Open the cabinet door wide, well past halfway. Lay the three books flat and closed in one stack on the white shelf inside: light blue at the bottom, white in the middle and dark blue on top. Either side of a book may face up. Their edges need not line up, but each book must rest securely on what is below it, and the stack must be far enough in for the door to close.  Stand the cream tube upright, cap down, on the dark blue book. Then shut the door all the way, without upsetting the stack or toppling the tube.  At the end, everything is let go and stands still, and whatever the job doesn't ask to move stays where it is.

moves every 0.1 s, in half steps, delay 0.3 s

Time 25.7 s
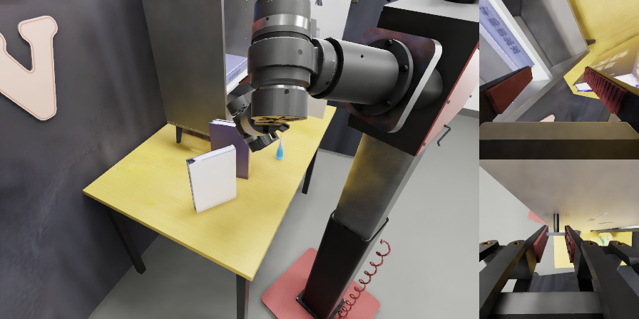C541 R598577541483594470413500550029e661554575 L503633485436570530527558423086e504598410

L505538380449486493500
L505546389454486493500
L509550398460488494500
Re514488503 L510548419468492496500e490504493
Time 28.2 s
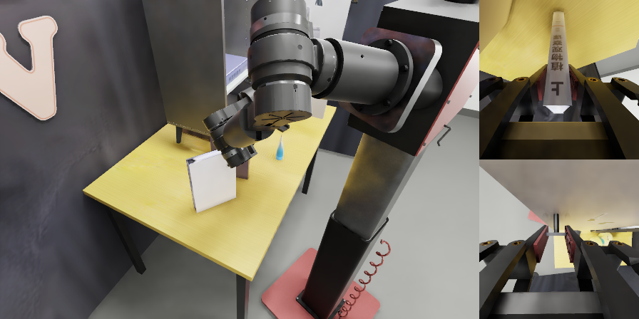C541 R598577541483594470413500549029e665550576 L490668434447580472547500412030e488604399

L500452500
L489456499512508504490
L478470499523514508490
L473494490532520513490e450510450
L475512484537524515490e444512436
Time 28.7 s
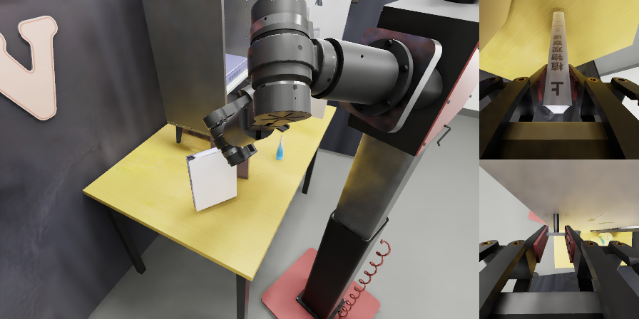C541 R598577541483594470413500549029e665550576 L490662434447581476545503411030e486604397

L486522475535526514490
L498524470535526514490
L525526461536528513490
L548528453535530510490
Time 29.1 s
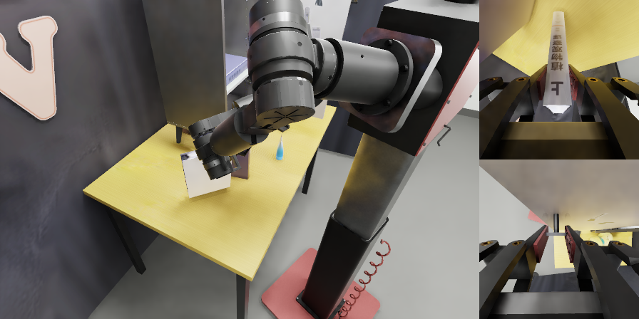C541 R598577541483594470413500549029e665550576 L486663432438578506530530409030e478606386

L578524449531528505490e525538436
L598520448527526501490e546546443
L613512454521524495490
L618502461515522492490
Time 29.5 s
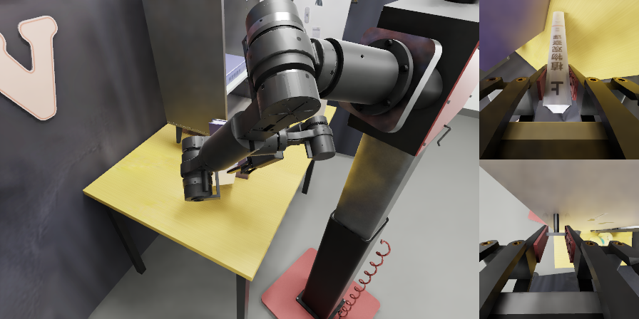C541 R598577541483594470413500549029e665550576 L495668423436567537509555417030e477611374

L621492470516520488490
L622486475514520487490e565530476
L622478488516522488490e563524479
L624474498517522484490
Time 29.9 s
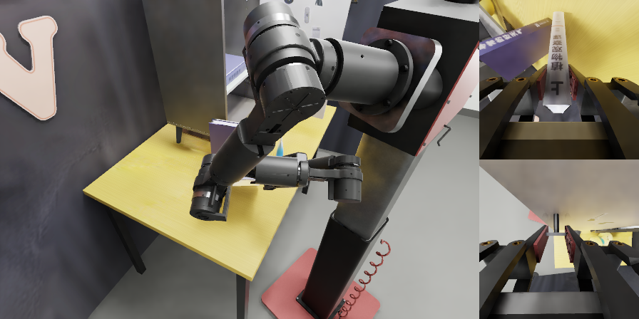C541 R598577541483594470413500549029e665550576 L519669415447565555501565424030e488619368

L609460529522522485490
L596448554527522487490
L566436583531520489490
L545432599532518492490e485484544
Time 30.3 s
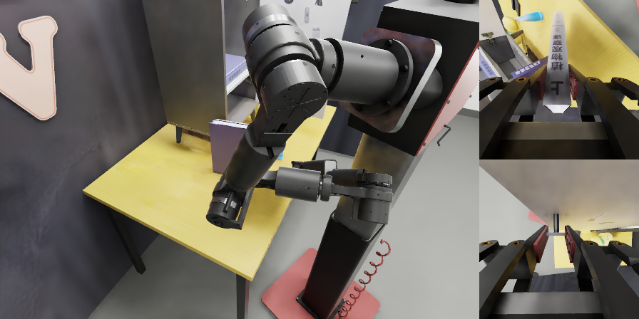C541 R598577541483594470413500549029e665550576 L543664415464562570496574433030e499622368

L519430608532514495490e468478542
L505432609531510496490
L490432611529510497490
L482434610529508497490
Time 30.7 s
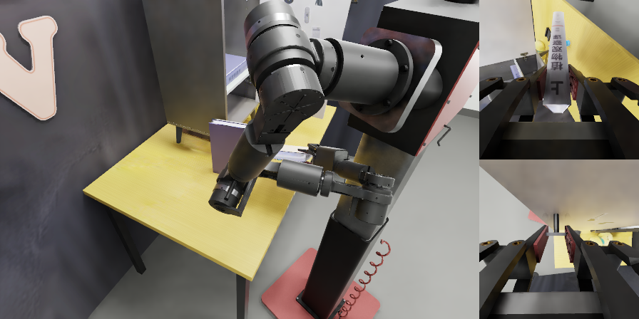C541 R598577541483594470413500549029e665550576 L554652434478547585494587451030e498619377

L470434611526506498490
L466434609523506499490e434456530
L458434607522504498490e431454519
L451434603522504498490
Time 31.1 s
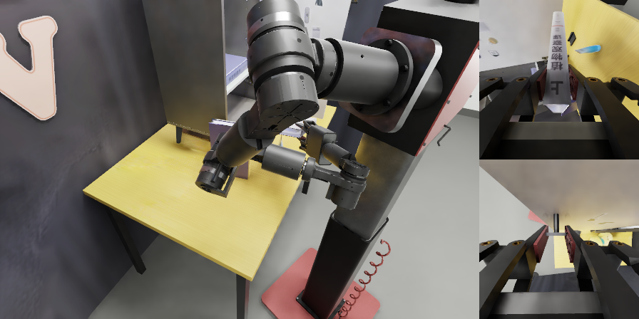C541 R598577541483594470413500549029e665550576 L552640456484531594493595468030e488611387

L448434601519502499490
L447434599519502499490
L451442583515500497490e451458503
L452452568512500499490e458470493
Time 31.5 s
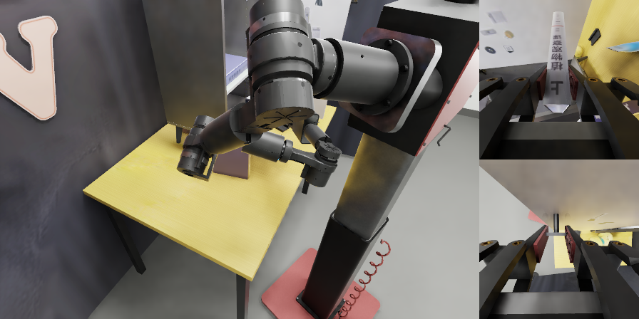C541 R598577541483594470413500549029e665550576 L543628476488518598495598481030e476602391

L471472537507500499490
L489486512
L496494503
L500494500
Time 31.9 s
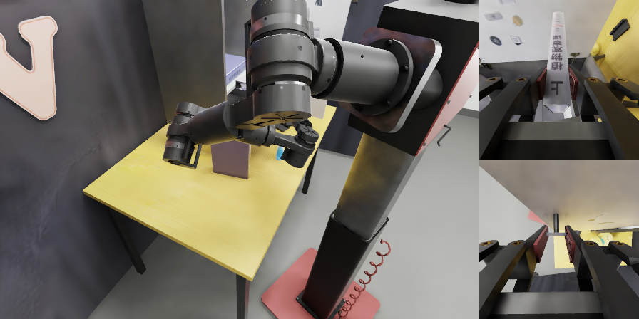C541 R598577541483594470413500549029e665550576 L535620490488511599496599488030e468595393

L502494501
L501492503
L499496502
hold
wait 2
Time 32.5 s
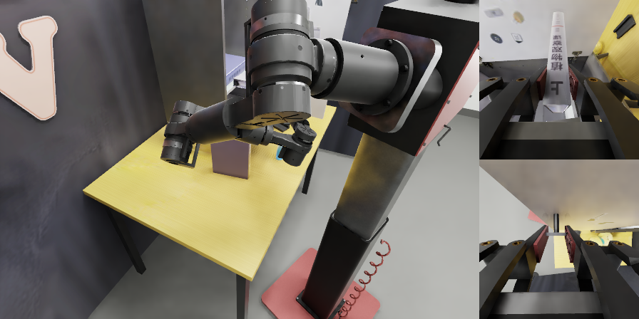C541 R598577541483594470413500549029e665550576 L535619490488510599496599489030e467594393

hold
L481486522504500500490
L462472545507500499490
L437460562509496500490
L423458568508496498490
L411464568508494498490e457466479
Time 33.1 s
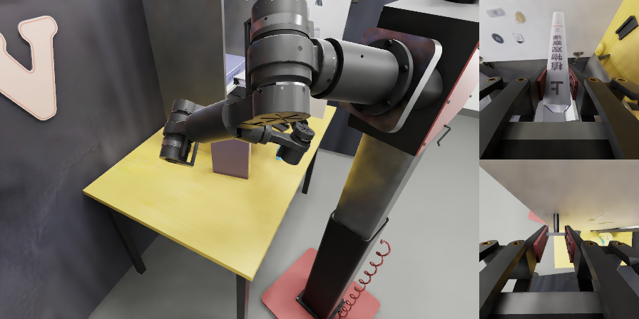C541 R598577541483594470413500549029e665550576 L532617494489508599497600492030e465592392

L403472566507494499490e461472475
L401486562505494498490
L401496558504494500490
L416506550
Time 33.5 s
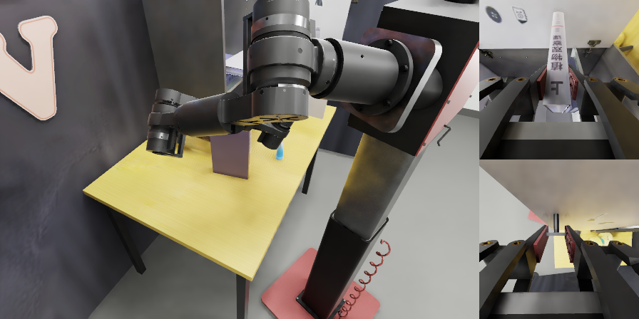C541 R598577541483594470413500549029e665550576 L516610508486503599500600497030e457584391

L432516543
L456526526
L476534515
L490534506
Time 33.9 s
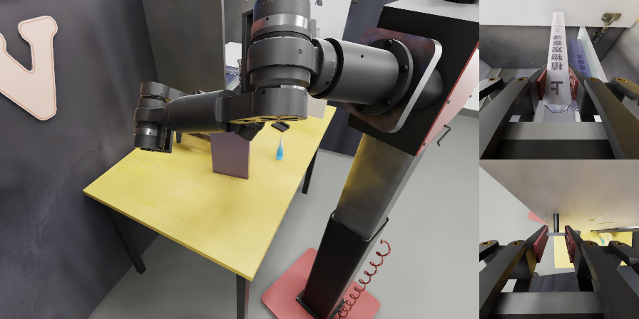C541 R598577541483594470413500549029e665550576 L499611518484501599501600499030e452580388

L497532501
L500520500500500500540
L500510500500500500540
L501504498500500500540
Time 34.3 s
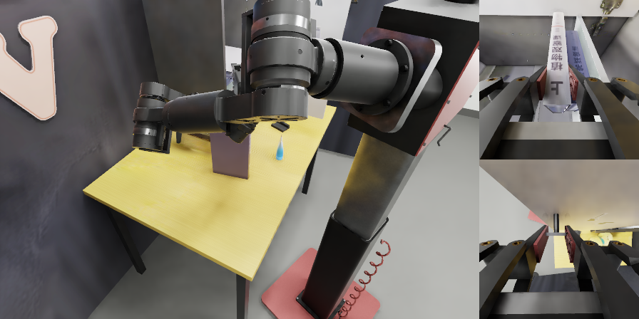C541 R598577541483594470413500549029e665550576 L495617520483501599500600499030e452580388

L502504496498498499536
L506506497498498499520
L510506494498500499512
L533504488498492499500
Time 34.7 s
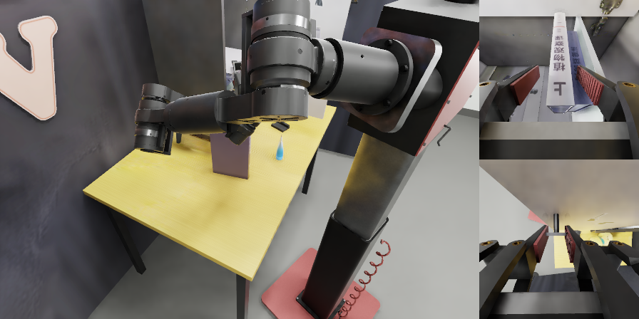C541 R598577541483594470413500549029e665550576 L496617520483499599499600501074e454581389

L555502482498482499500
L569486512500478496500
L560468544500478496500
L550454563499480497500
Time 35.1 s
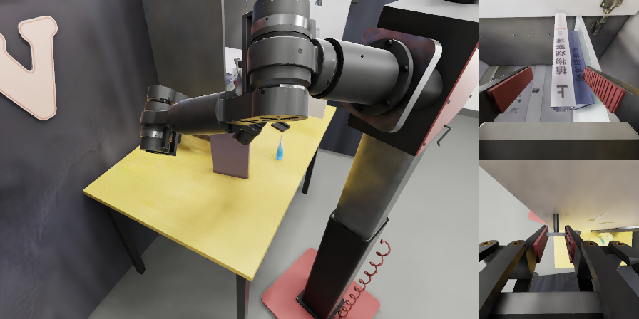C541 R598577541483594470413500549029e665550576 L501616518476499597498600500085e460584393

L542450570499480497500
L507468558501488498500
L479486543
L451500533
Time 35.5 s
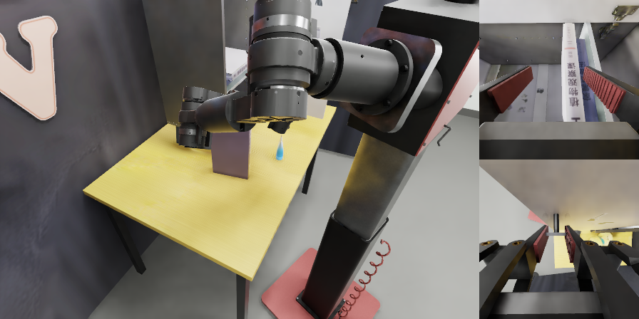C541 R598577541483594470413500550029e665550576 L510608529461500592499600500085e474589404

L445502530
L446504525
L449504523
L470504513
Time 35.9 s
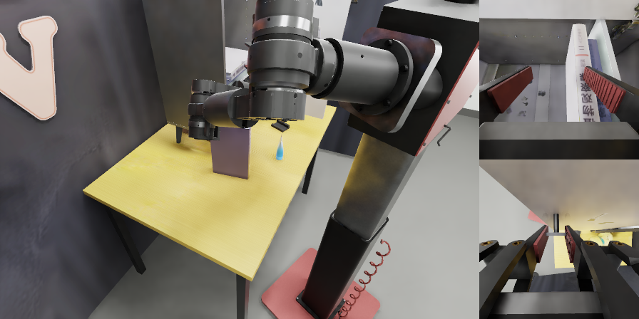C541 R598577541483594470413500550029e665550576 L505606537461499592500600501085e477586408

L486504504
L497504501
L498504499
L498504499
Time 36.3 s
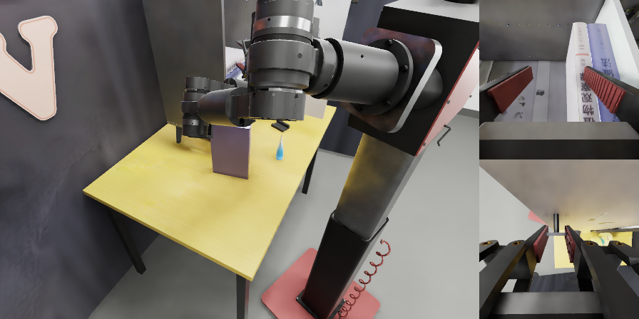C541 R598577541483594470413500550029e665550576 L499606540461499592499600501085e475585408

L498506499
L498504499
hold
L519504476495496502500
L540504451489494503500
L543518432477492508500
L533536422466490513500
L523548415455488517500
L518552412450486521500
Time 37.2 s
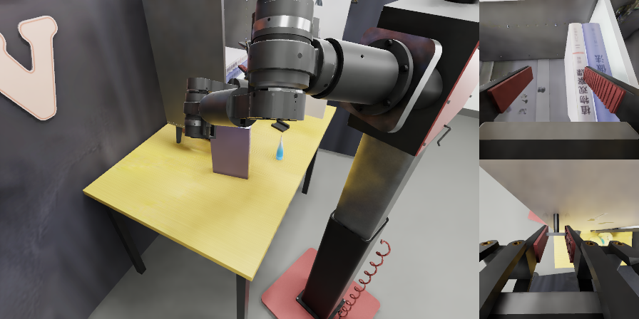C541 R598577541483594470413500550029e665550576 L502607531456505589494599491085e477586409

L512552411447488522500
L509552412447490523500
L504548412447490523500
L504548409445490523500
